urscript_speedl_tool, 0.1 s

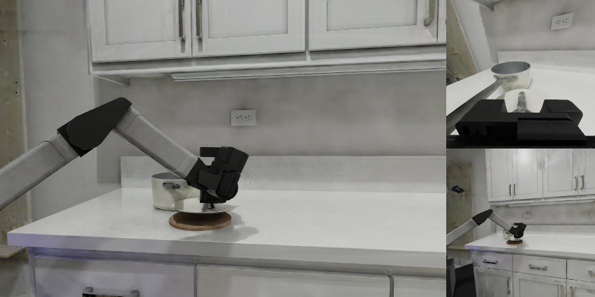R -50 196 863, -28 10 95, 96 6 28, 19. Camera 270, 0 6 100, 100 1 0

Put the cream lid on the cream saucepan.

speedl(in_tool([-0.004, 0.001, 0.000, 0.00, 0.00, 0.00]), a=5)
rq_move(255)
